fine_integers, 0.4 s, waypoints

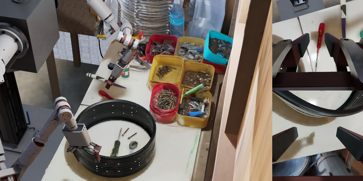R 389 -400 144, 26 1 -97, 97 -1 26, 78. L 334 83 119, -41 9 -91, 26 97 -2, 34. Camera 833 -1424 1559, -17 71 -68, 97 24 0
38916,-40039,14383,20983,20694,2867,7770,33361,8279,11860,-3591,-26816,-500,3449

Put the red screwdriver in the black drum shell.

38946,-40065,14407,20989,20677,2875,7770,32265,9695,6416,-5900,-26385,-1284,3344
